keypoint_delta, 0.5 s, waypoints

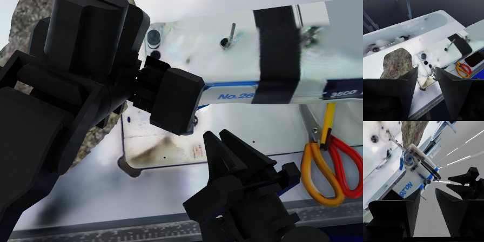R 48 638 197, -46 4 89, -62 -73 -29, 32. L -52 558 267, 27 74 61, 92 -1 -40, 36. Camera 847, 0 95 33, 100 0 0

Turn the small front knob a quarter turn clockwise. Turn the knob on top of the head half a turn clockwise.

R498502499500503500492500494 L501500500494500503502500499
